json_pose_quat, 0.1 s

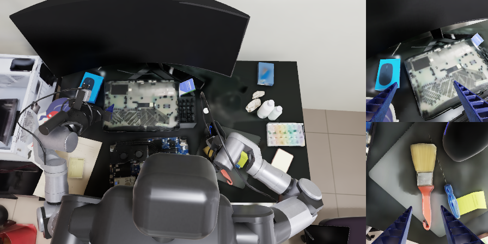R 247 -199 51, 6 2 -100, 56 -83 1, 53. L 441 311 220, 78 -23 -59, -29 -96 -1, 103. Camera 37 -34 1210, 32 1 -95, 6 -100 1
{"right": {"position": [0.247, -0.199, 0.051], "rotation": [0.002, -0.955, -0.294, -0.030], "gripper": 0.053}, "left": {"position": [0.441, 0.311, 0.220], "rotation": [0.064, 0.880, -0.134, 0.450], "gripper": 0.103}}

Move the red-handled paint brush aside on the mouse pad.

{"right": {"position": [0.247, -0.199, 0.045], "rotation": [-0.001, -0.953, -0.302, -0.006], "gripper": 0.052}}
